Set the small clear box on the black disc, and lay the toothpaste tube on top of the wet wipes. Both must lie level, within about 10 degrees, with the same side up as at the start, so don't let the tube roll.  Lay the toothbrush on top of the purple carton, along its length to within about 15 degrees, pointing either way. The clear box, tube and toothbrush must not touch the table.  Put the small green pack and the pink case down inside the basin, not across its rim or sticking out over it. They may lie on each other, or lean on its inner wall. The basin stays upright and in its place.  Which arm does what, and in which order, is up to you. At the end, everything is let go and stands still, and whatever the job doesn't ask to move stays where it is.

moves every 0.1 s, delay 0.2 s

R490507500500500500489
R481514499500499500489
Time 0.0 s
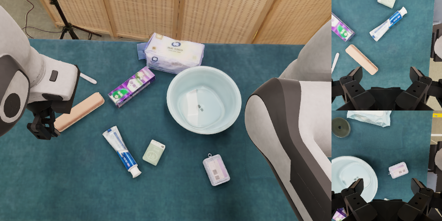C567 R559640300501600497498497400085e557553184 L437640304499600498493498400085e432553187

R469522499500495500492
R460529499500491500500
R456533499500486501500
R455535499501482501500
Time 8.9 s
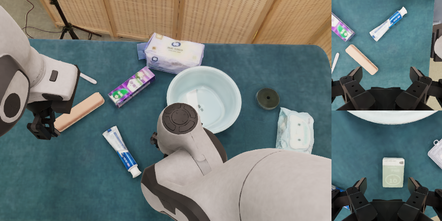C567 R506694294499600501589501454074e549546229 L437640304499600498493498400085e432553187

R510495493
R509495493
R509495493
R508496494
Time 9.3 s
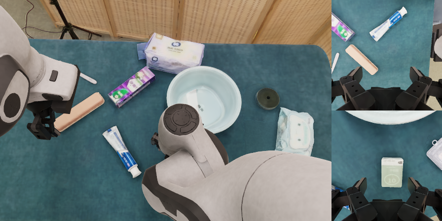C567 R506693293499600501589501454074e549546228 L437640304499600498493498400085e432553187

R505496495
R502498497
R500499498
R498501499
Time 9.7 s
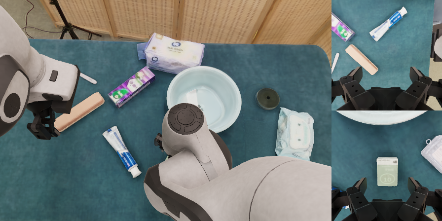C567 R509692292500600500588500453074e550546226 L437640304499600498493498400085e432553187

R498501500
R498502500
R499502501
R499502501
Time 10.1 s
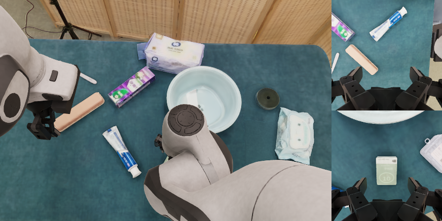C567 R509692291500600500588500453074e550546225 L437640304499600498493498400085e432553187

R499502501
R499502501
R499502501
R499502501
R498510501
R498519501
R497528502
R497532503
R498531504
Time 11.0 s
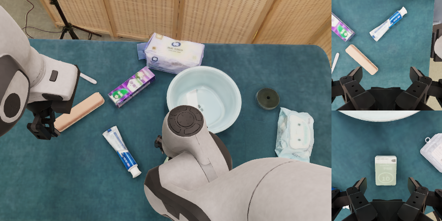C567 R509694291500600499588500453074e549546227 L437640304499600498493498400085e432553187

R497527504
R496522505
R496517506
R496514506
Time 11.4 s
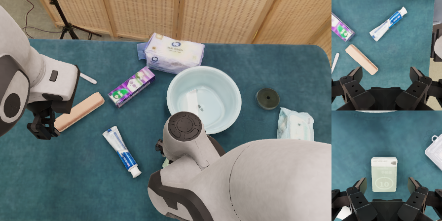C567 R509702290500600498589499454074e546548236 L437640304499600498493498400085e432553187

R497512506
R498512506502502500500
R498512507502502500500
R498509506
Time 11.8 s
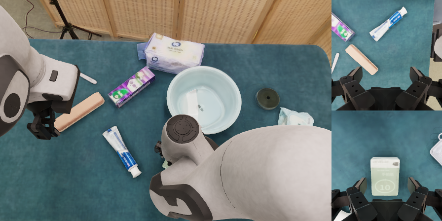C567 R509706290500600498589499454074e544549242 L437640304499600498493498400085e432553187

R497506506
R497504505
R496502505
R497502505503501501460
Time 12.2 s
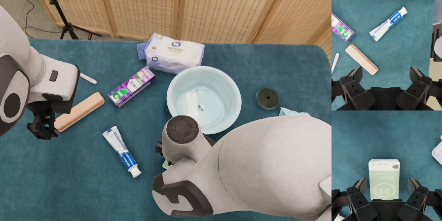C567 R509709290500600498588499453074e544551245 L437640304499600498493498400085e432553187

R497502505503501501460
R498502503502500500460
R498502501501500500460
R498501500500500500460
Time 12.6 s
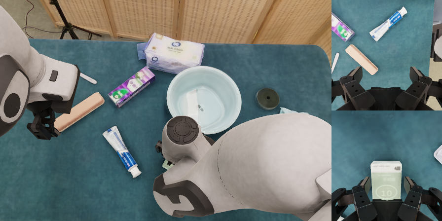C567 R509709292500600500588500452056e543551246 L437640304499600498493498400085e432553187

R499501500500500500460
R499502500500500500460
R499502500500500500460
hold
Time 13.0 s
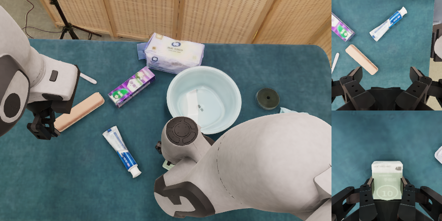C567 R508709292500600500588500452043e543551246 L437640304499600498493498400085e432553187

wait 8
R499486500
R499471500
R500454501
R505438502
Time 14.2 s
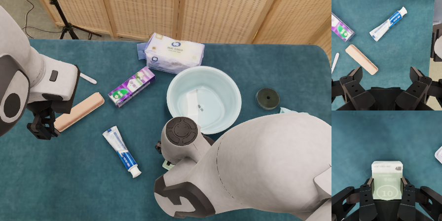C567 R508708292500600500588500452043e543551244 L437640304499600498493498400085e432553187

R511431507
R515429509
R519437513
R521446516
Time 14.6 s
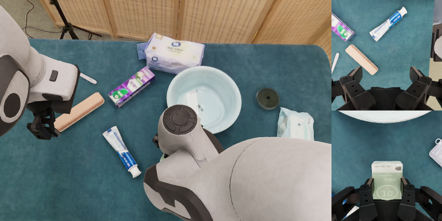C567 R507696295500600500587500451043e547547233 L437640304499600498493498400085e432553187

R524456521
R525464525
R525472529
R526478532498498500490
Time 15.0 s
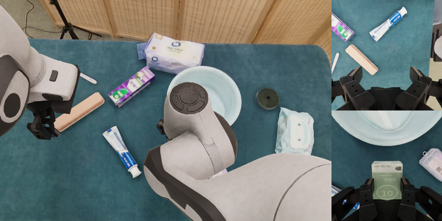C567 R511682302500600502587501451043e553545221 L437640304499600498493498400085e432553187

R526485534498498499490
R526491535497497499490
R525498536497497499490
R525502537497497499490
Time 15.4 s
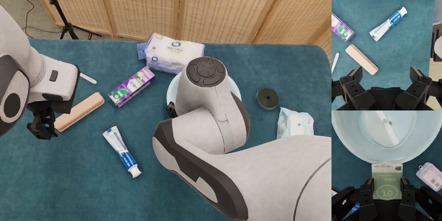C567 R517676313499600503586502450043e554545223 L437640304499600498493498400085e432553187

R524507537497497499490
R523510537497496499490
R521514536497496500490
R520517536498496500490
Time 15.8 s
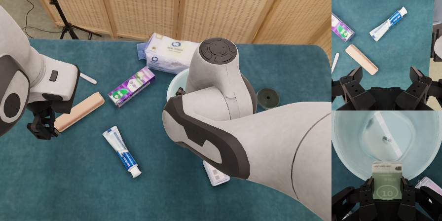C567 R523678324500600502586501450043e553546232 L437640304499600498493498400085e432553187

R519521535499497500490
R518524534499497500490
R515529531499497500490
R514532528500497500490
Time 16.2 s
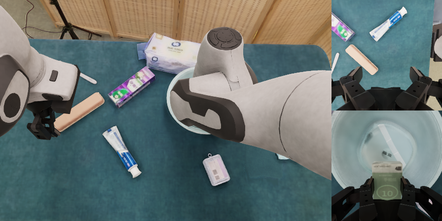C567 R529684334500600501586500450043e552549244 L437640304499600498493498400085e432553187

R509522520500496501490
R507521514500496501490
R505518511500497501490
R504516509500497501490
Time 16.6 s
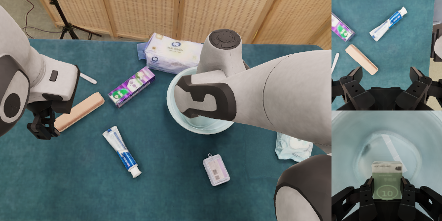C567 R532694341501600500586499450043e550554256 L437640304499600498493498400085e432553187

R504510507500497501490
R504508505500497501490
R504506504501497501490
R504505503501497501490
